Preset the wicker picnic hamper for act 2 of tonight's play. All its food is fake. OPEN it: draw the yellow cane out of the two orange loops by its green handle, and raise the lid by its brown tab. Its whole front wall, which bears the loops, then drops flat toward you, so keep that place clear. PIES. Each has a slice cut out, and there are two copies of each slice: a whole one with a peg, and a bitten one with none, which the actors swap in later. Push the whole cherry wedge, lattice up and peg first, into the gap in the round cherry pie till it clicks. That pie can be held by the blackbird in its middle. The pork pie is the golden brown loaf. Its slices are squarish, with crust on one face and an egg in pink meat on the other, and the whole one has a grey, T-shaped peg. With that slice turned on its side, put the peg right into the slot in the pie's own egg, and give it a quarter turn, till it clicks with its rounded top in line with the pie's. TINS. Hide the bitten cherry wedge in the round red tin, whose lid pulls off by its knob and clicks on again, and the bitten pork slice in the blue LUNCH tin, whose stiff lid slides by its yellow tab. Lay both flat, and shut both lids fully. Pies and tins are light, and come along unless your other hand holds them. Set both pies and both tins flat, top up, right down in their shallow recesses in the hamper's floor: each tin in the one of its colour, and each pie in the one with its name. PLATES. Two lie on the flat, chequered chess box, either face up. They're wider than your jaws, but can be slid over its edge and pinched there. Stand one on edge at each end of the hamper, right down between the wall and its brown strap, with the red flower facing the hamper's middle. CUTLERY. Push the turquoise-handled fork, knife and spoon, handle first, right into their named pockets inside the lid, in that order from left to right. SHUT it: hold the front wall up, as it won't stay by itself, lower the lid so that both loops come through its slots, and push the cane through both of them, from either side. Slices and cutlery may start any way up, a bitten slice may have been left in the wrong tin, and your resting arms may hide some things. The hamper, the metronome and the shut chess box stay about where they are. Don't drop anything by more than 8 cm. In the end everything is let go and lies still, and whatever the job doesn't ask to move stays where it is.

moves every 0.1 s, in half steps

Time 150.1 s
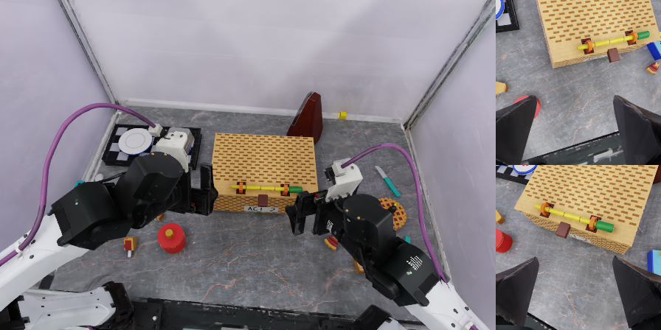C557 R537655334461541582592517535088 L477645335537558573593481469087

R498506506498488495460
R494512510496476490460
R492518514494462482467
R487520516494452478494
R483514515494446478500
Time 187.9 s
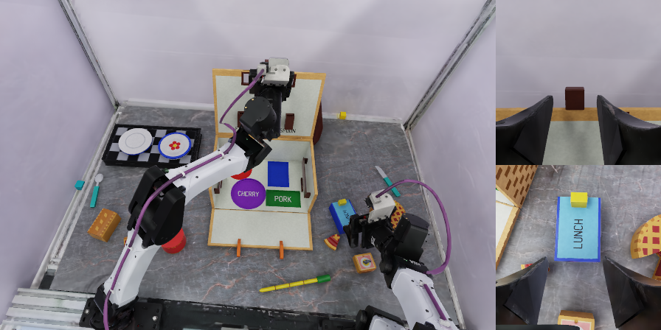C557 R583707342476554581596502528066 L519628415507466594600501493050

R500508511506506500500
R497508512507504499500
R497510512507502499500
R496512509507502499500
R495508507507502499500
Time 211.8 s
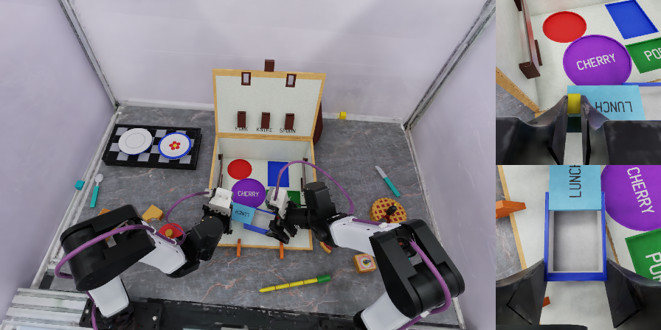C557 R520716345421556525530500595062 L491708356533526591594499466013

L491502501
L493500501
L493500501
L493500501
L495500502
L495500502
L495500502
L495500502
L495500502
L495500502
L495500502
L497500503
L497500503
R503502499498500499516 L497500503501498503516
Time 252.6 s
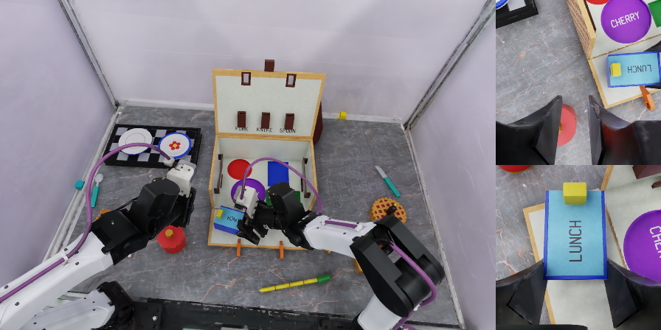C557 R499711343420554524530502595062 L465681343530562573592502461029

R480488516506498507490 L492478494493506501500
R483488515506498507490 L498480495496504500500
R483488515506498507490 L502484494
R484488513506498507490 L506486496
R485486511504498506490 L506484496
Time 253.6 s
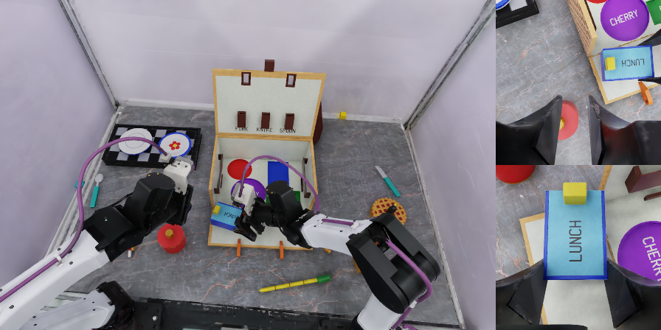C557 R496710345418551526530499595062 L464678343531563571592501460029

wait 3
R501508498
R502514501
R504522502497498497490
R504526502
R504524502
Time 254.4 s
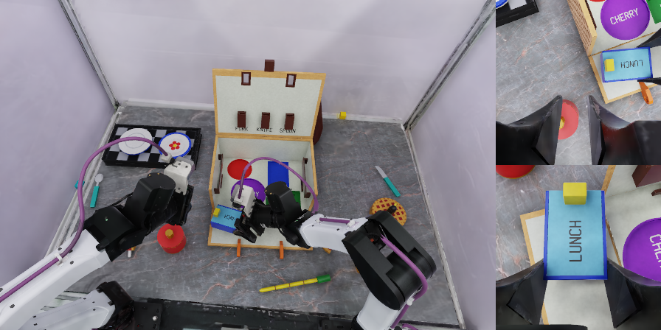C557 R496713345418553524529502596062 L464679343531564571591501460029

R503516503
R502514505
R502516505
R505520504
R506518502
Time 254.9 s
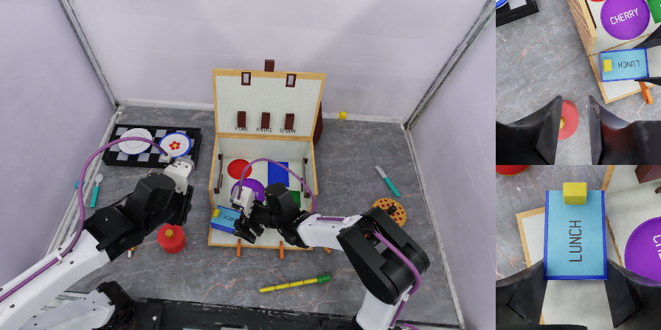C557 R496715345418553524529502596062 L464679343531564571591501460029

R506512500
R506510500
R507508499
R509510499
R510510498
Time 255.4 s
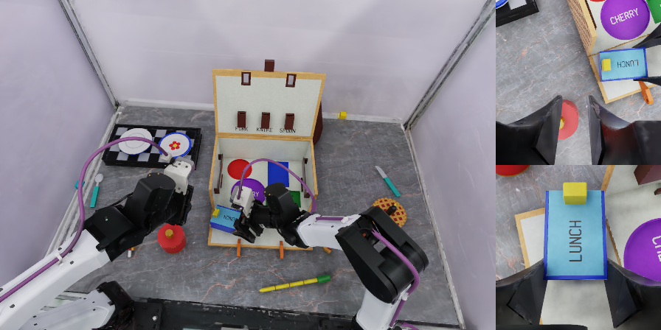C557 R496715346418552524529501596062 L464679343531564571591501460029

R510510498
R510512498
R510512498
R508510497
R505506498
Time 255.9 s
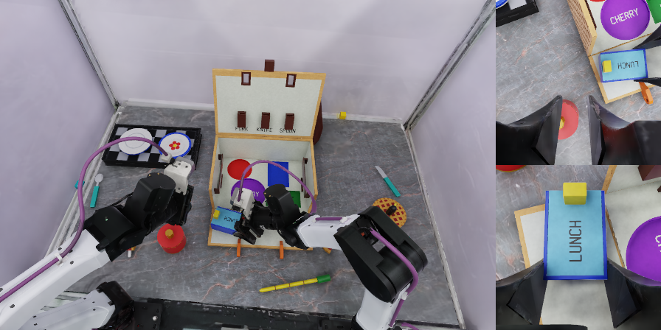C557 R496716345418552523528501596062 L464679343531564571591501460029

hold
hold
hold
R502500501500502500516
R502500501500502500516
R502500501500502500515
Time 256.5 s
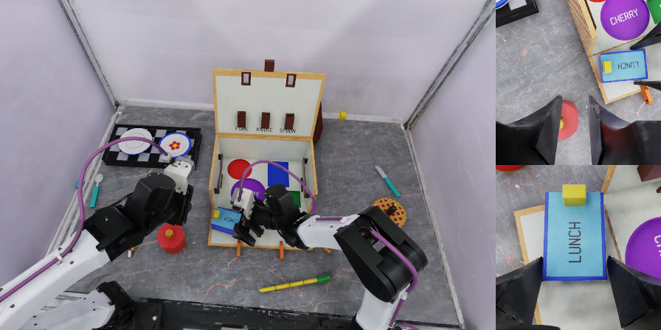C557 R496716345418552524528500596076 L464679343531564571591501460029

hold
R503504497
R503504497
R503504497
R503504497
R503504497
R508484497
R514462497
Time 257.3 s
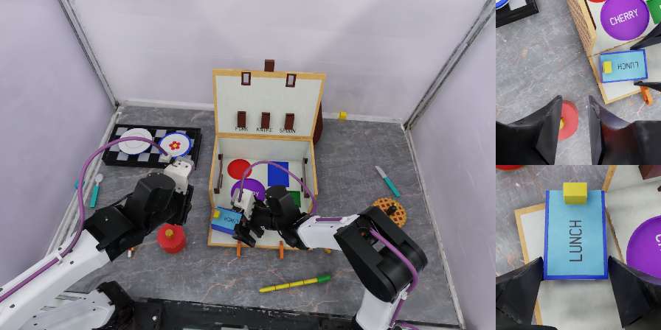C557 R496716345418552524528500596077 L464679343531564571591501460029

R518444494
R519428495500498500500
R513448495
R506472496
R498486499
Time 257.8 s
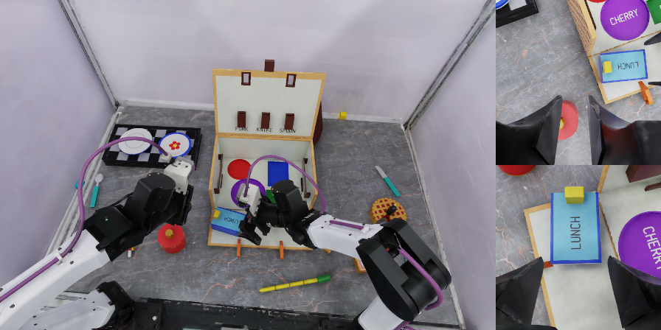C557 R500709343419553524529502596077 L464679343531564571591501460029

R493486501
R491480505504496502500
R490478509505496504500
R490480509505496504500
R491482507505498504500
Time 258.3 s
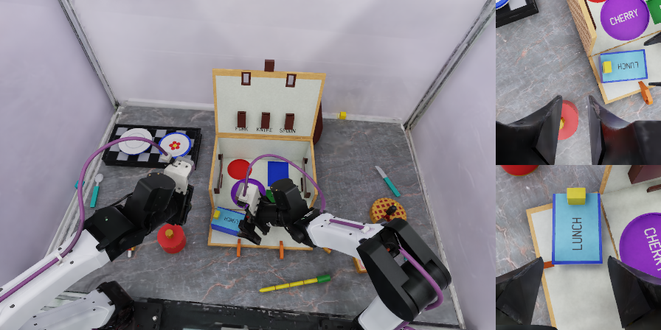C557 R500708344419553523528502596077 L464679343531564571591501460029

R497490503
R499496502
R500496500
R500496500
hold
hold
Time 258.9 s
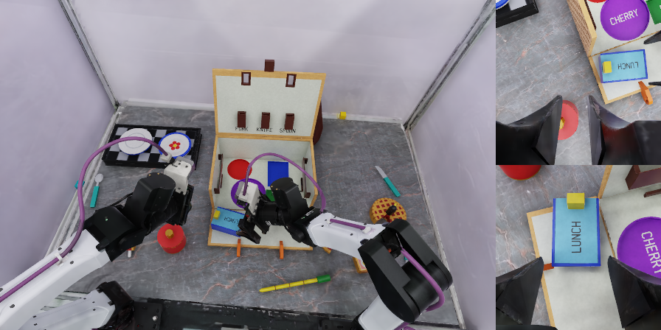C557 R499706344418552523528501596077 L464679343531564571591501460029

hold
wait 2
R494488504506500511500
R486474507510498524500
R484464506514498534500
R486462503514500540500
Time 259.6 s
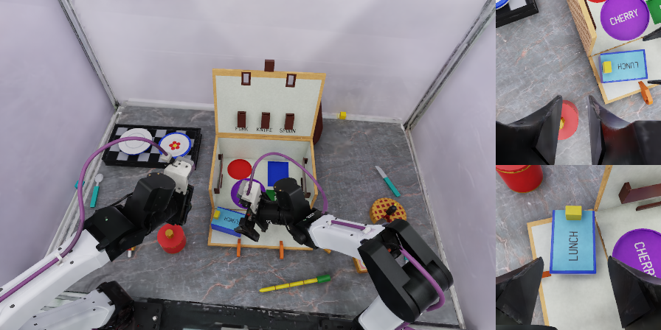C557 R498703345413543525527498596077 L464679343531564571591501460029

R487472501510500539500
R485482500506500533500
R485498500502500522500
R489520495496500514500
R490532492493500506500
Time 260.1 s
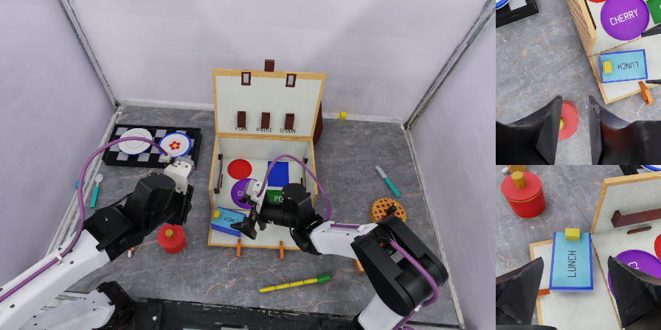C557 R495698346408527527527495596077 L464679343531564571591501460029

R494536489490500502500
R495538491491500501500
R495540491491500501500
R496540490490500498500
R496536488490500498500
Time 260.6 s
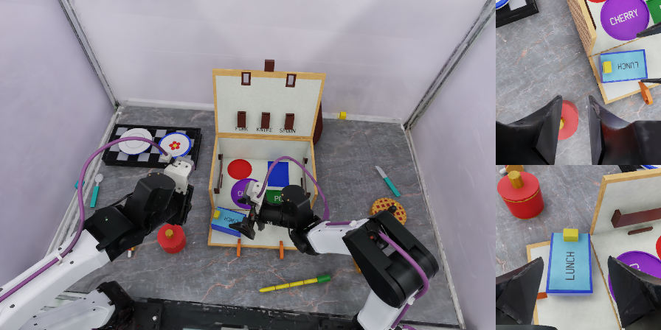C557 R494700347407525527527496596077 L464679343531564571591501460029

R499530487490500498500
R499528487490500498500
R500530485490500498500
R500532485490500498500
R500530485491500496500
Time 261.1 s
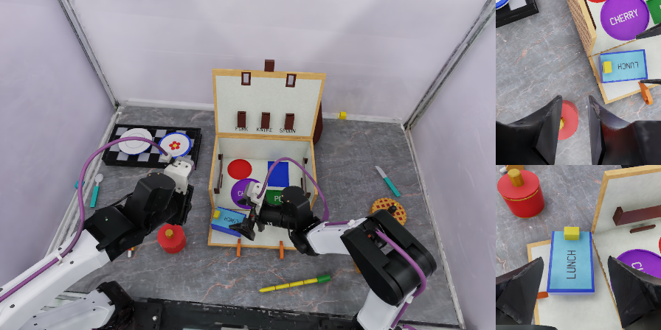C557 R494702346407526527527498596077 L464679343531564571591501460029

R498520488493500497500
R498506495
hold
hold
hold
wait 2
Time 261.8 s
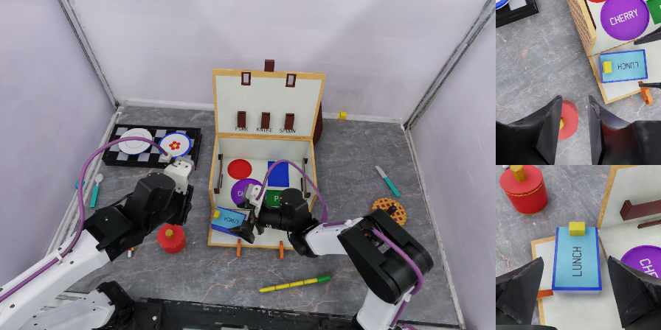C557 R494704345407527526527500596077 L464679343531564571591501460029

R498506504
R496510505
R491518505
R486524507504500502500
R480526511
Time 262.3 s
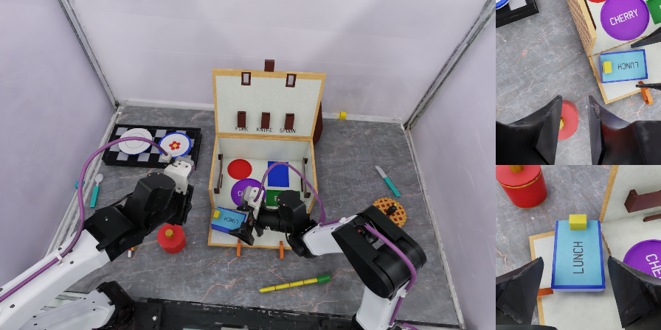C557 R494708345408529526527501596077 L464679343531564571591501460029

R478522512505500504500
R479512515507500505500
R480500518508500506500
R481492520508500506500
R479490519508500506500
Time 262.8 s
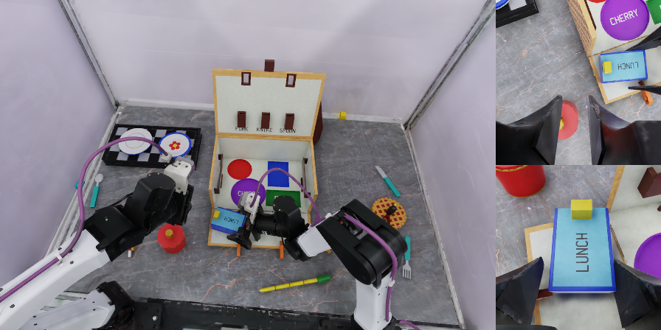C557 R492715344408531525527502596077 L464679343531564571591501460029

R479490519508500506500
R478492521508500506500
R479496519508500506500
R483496519507500505500
R487496516506500502500
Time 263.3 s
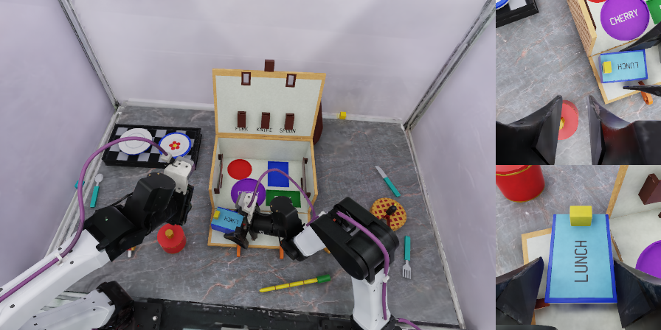C557 R490716345408528525527501596077 L464679343531564571591501460029

R490496513
R493494512
R493496512
R493496512
R493496512
R495494507
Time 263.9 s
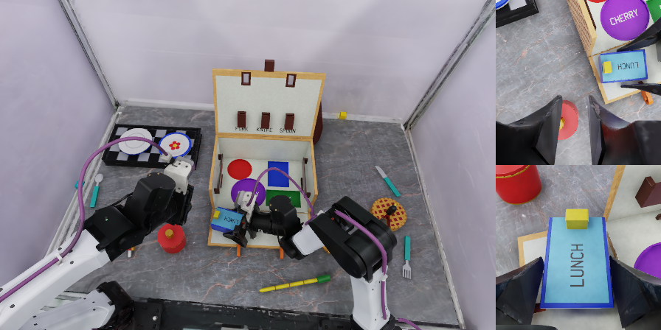C557 R489716346408528526527501596077 L464679343531564571591501460029

R497496503
hold
hold
hold
hold
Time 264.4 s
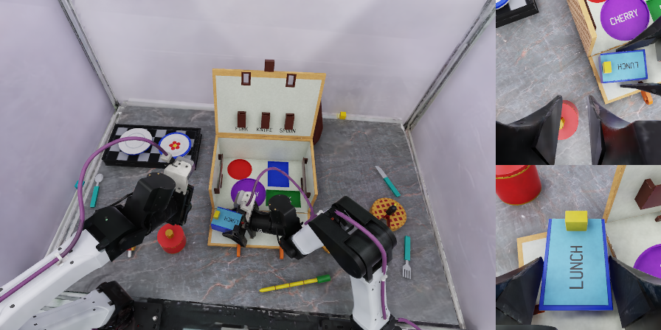C557 R489716347408528526527500596077 L464679343531564571591501460029

R499496502501500503460
R499496502501500503460
R499496502501500503460
R500496500501500503460
R500496500501500503460
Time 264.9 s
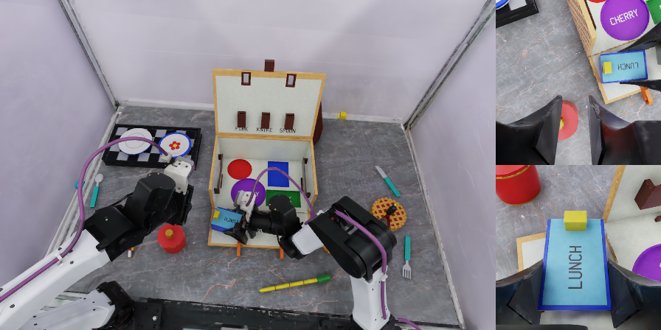C557 R489716347408528526527500596062 L464679343531564571591501460029

R500496500501500503460
hold
hold
hold
hold
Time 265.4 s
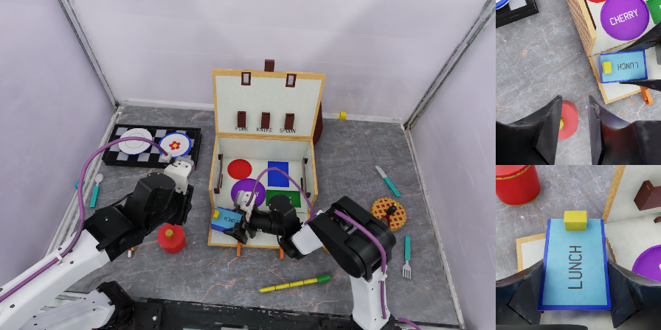C557 R489716347407527526527499596062 L464679343531564571591501460029

R502488501500502500490
R503478499
R507458499498514499490
R510436498497526497490
R515422489498540499490
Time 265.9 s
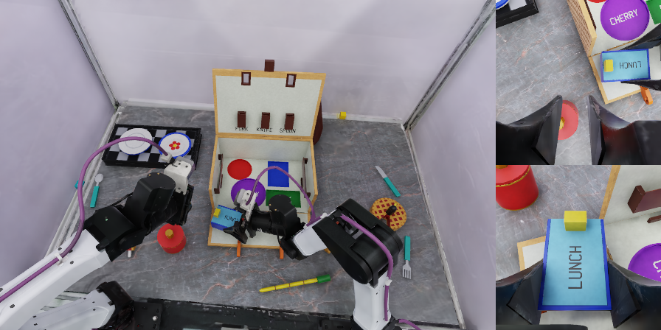C557 R489713347409528530531499595062 L464679343531564571591501460029

R518426484500550500490
R530450484496556500490
R540474493493562497490
R549480507491564496490
R555478519494566498490
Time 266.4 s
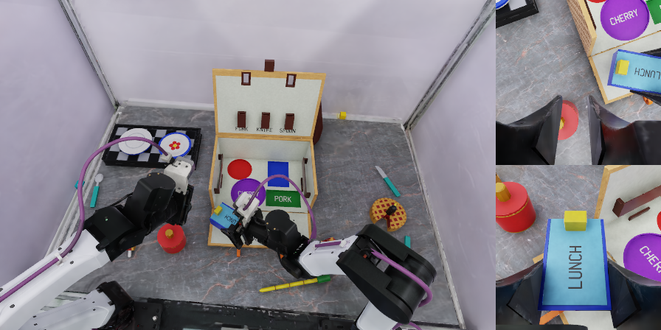C557 R491701343420527554556499583062 L464679343531564571591501460029

R559476529496564500490
R565482536497564501490
R573488548496564500490
R578492556497564501490
R583494567497562501490
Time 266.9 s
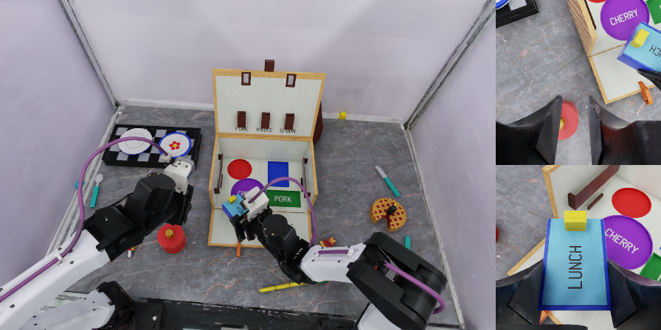C557 R499700348440528575578499563062 L464679343531564571591501460029

R583490578501562503490
R582492590501558503490
R579496598501556503490
R567500584501548503490
R565504579500542500490
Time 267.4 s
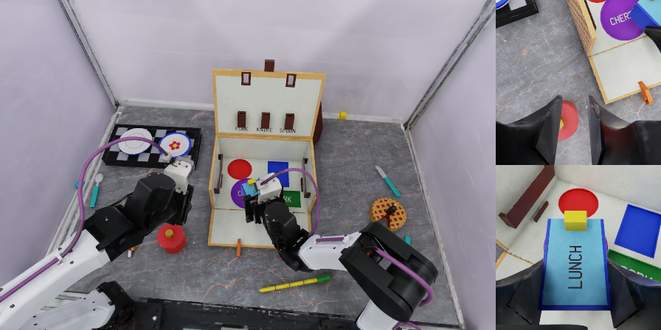C557 R512701363466528590593500535062 L464679343531564571591501460029

R563504578502540501490
R563502582502538501490
R566504586501540503490
R564504585501538503490
R557502576501534503490
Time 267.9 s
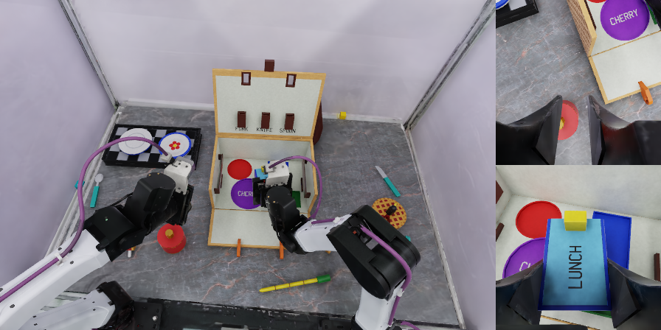C557 R521704377484529594599500517062 L464679343531564571591501460029

R557506571502532501490
R554508563500528500490
R545504553500524500490
R543502548500522500490
R537500541502520501490
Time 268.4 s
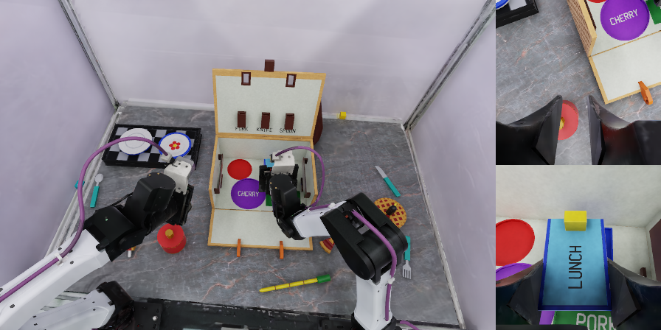C557 R528707387494529596600500506062 L464679343531564571591501460029

R534500538502518501490
R531506530500516500490
R526504526500514500490
R523504523502512501490
R520502519502512501490
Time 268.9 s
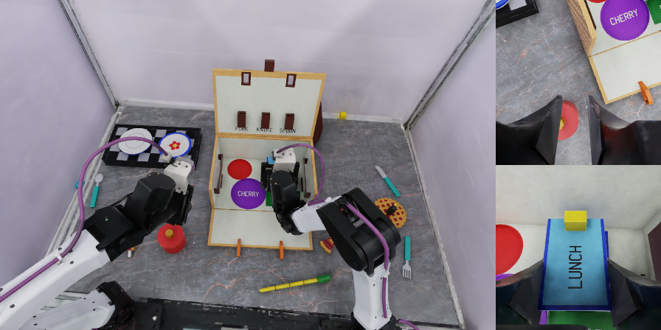C557 R530710390498530595600500503062 L464679343531564571591501460029

R521502517504510502490
R518498518506510502490
R516492520507510503490
R514488519507510503490
R514482519507510503490
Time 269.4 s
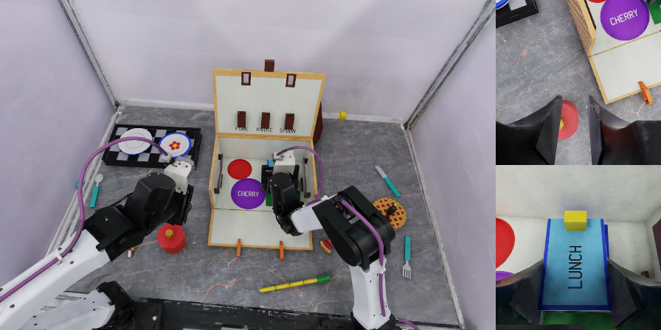C557 R530714391498531595600499502062 L464679343531564571591501460029

R514476519507510503490
R514474519507510503490
R515476517507510503490
R515478517506510502490
R514480514506508502490
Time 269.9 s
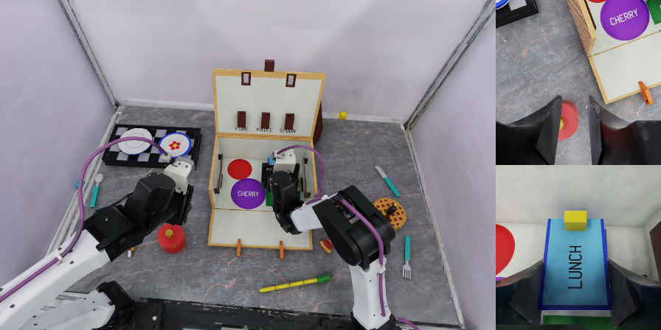C557 R531713392500529596600500500062 L464679343531564571591501460029

R511486509504506502490
R507494503
R502496501
hold
R498496499
R498496499
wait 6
R497502501
R499508502
R498514504
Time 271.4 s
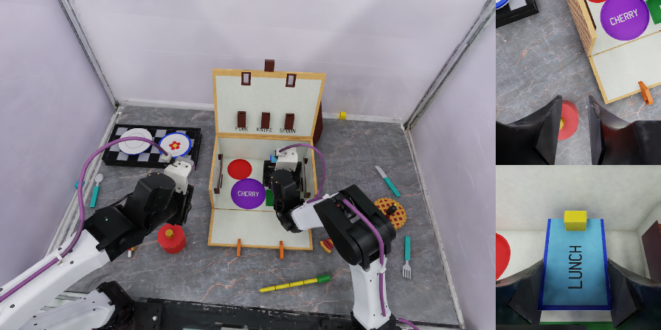C557 R532712393502528596600500498062 L464679343531563571591501460029

R498520504
R498528504
R498530504
R500536504
R500538504
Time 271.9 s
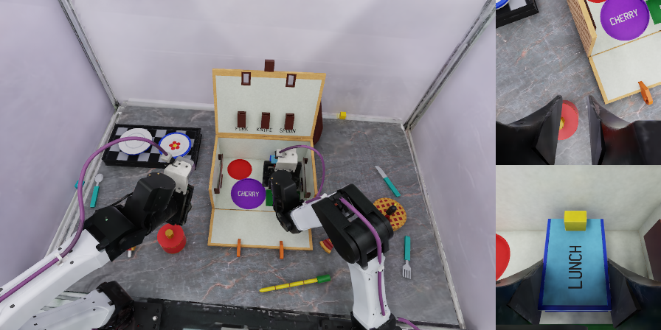C557 R532713394502527596600501497062 L464679343531563571591501460029

R500532506
R500530504
R498524504
R498520504
R498520504
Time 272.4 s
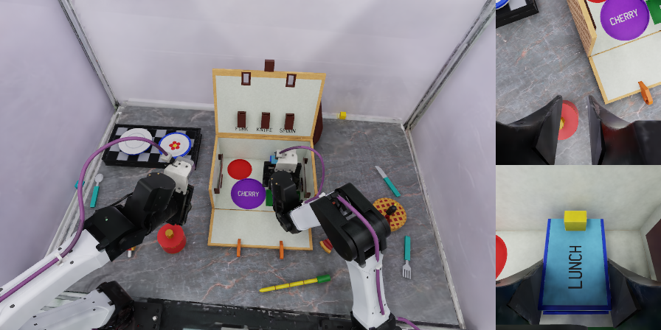C557 R532714394503527596600501497062 L464679343531563571591501460029

R499522502
R500522500
R499514497
R498504499
hold
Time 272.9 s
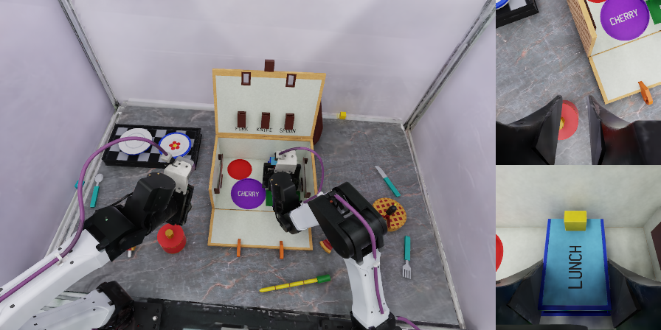C557 R532716394502528596600501498062 L464679343531563571591501460029

hold
R500502500498500499516
R498502499498500499516
R501504498498500499515
R502506496
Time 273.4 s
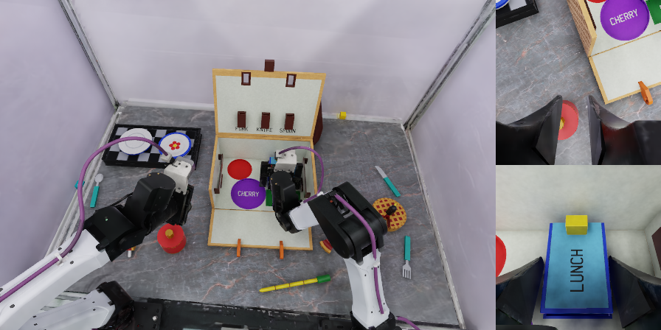C557 R532715395502527596600501498077 L464679343531563571591501460029

R499488482
R496468472498498499500
R496448464
R499428456
R496444462
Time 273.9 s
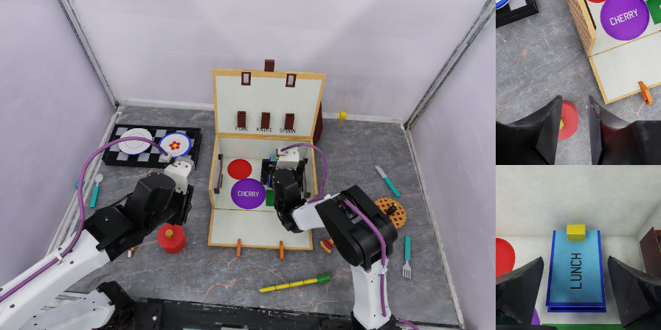C557 R532707393501525597600503499077 L464679343531563571591501460029

R499474467
R503510471491502496500
R508528471488502493500
R507524473490502494500
R506522474491502496500
